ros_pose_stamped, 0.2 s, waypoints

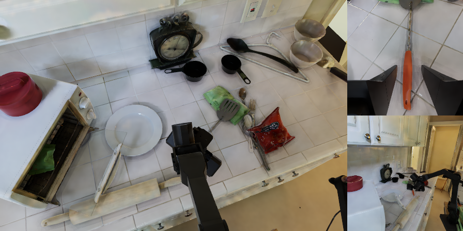R 296 -289 26, 18 -56 -81, -98 -11 -14, 42. Camera 151 -20 773, 34 -36 -87, -72 -69 0
pose: {position: {x: 0.2963, y: -0.2894, z: 0.0256}, orientation: {x: 0.695, y: -0.649, z: 0.271, w: 0.150}}
gripper: {position: 0.0421}

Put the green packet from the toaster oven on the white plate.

pose: {position: {x: 0.2948, y: -0.2859, z: 0.0404}, orientation: {x: 0.695, y: -0.649, z: 0.271, w: 0.150}}
gripper: {position: 0.0435}
